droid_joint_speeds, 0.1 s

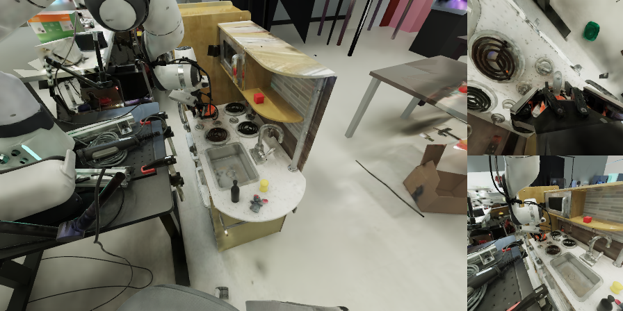R joints -1 66 30 -102 -69 153 31, 497 329 40, 6 6 -100, -71 70 0, 46. Camera 431 -603 662, 19 68 -71, 96 -27 0

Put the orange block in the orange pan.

[0.00, 0.00, 0.00, 0.00, 0.00, 0.00, 0.00, 0.47]
